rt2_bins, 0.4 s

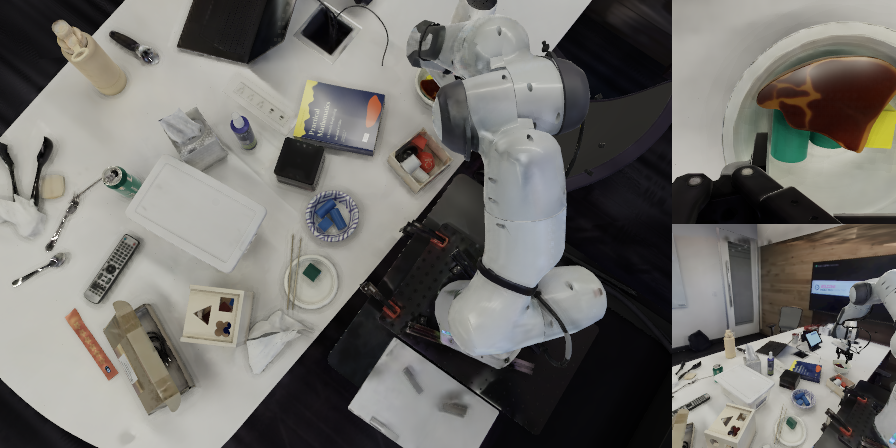R 382 -525 97, 1 1 -100, 94 -34 0, 77. Camera 258 185 1269, 10 -16 -98, -81 -58 1

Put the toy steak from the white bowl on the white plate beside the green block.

0 128 127 115 128 128 128 29
